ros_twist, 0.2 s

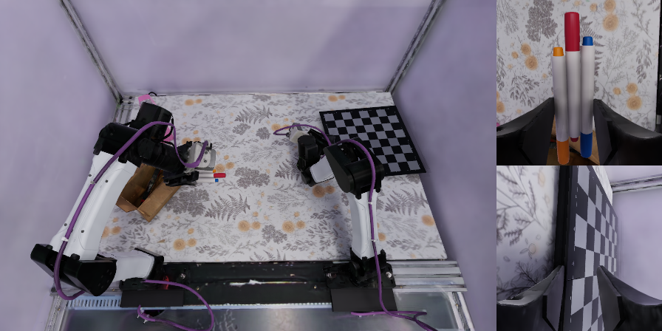R 484 -278 37, 87 -43 -26, 9 -37 92, 35. L 208 161 278, 10 -63 -77, -99 4 -16, 37. Camera -169 14 958, 51 1 -86, 0 -100 -1

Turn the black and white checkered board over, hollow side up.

right_twist: {linear: {x: -0.002, y: 0.004, z: -0.005}, angular: {x: -0.10, y: -0.01, z: 0.01}}
right_gripper: {position: 0.018}
left_twist: {linear: {x: 0.000, y: 0.000, z: 0.000}, angular: {x: 0.00, y: 0.00, z: 0.00}}
left_gripper: {position: 0.034}
